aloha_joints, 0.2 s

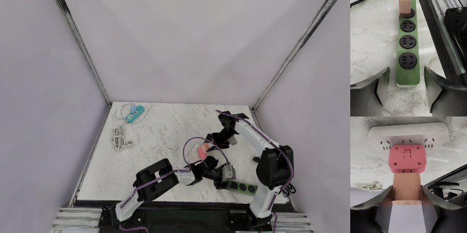R joints 13 113 94 -72 -21 87, 336 -123 128, -11 35 -93, -96 -29 0, 42. L joints -63 126 70 38 35 11, 170 -231 72, -16 -95 -26, -99 17 1, 54. Camera -41 72 876, 62 -1 -79, 2 -100 3
[-1.098, 2.205, 1.215, 0.661, 0.615, 0.196, 0.63, 0.231, 1.979, 1.640, -1.256, -0.360, 1.523, 0.49]

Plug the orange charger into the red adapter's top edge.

[-1.098, 2.205, 1.215, 0.661, 0.615, 0.196, 0.62, 0.236, 1.998, 1.613, -1.233, -0.356, 1.521, 0.00]
